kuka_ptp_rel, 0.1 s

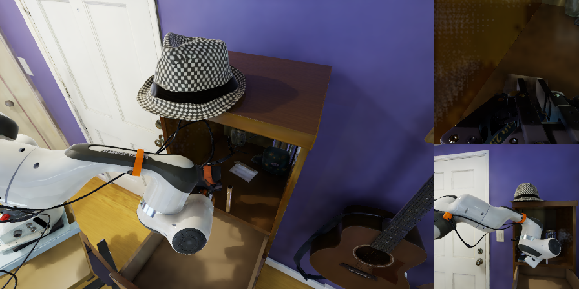R joints -90 48 46 -89 33 110 66, 547 -405 -364, 61 66 -43, 73 -68 -1, 18. Camera 255 -813 202, 50 59 -64, 76 -65 1

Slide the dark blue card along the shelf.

PTP_REL {A1 -0.21, A2 -0.04, A3 -0.05, A4 0.00, A5 -0.04, A6 -0.16, A7 -0.02}
GRIP(18.0)
